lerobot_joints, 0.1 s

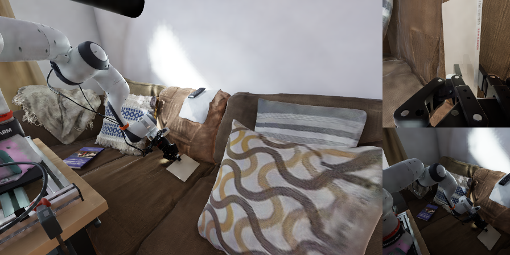R joints 27 88 -26 -78 -40 140 51, 587 -117 37, 6 -80 -60, -9 59 -80, 26. Camera 26 -636 585, 73 55 -40, 60 -80 -1
{"j1.pos": 27.4, "j2.pos": 87.8, "j3.pos": -25.8, "j4.pos": -78.3, "j5.pos": -39.8, "j6.pos": 140.0, "j7.pos": 50.6, "grip.pos": 30}

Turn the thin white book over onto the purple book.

{"j1.pos": 27.7, "j2.pos": 85.9, "j3.pos": -26.4, "j4.pos": -80.5, "j5.pos": -40.3, "j6.pos": 140.9, "j7.pos": 50.2, "grip.pos": 19}
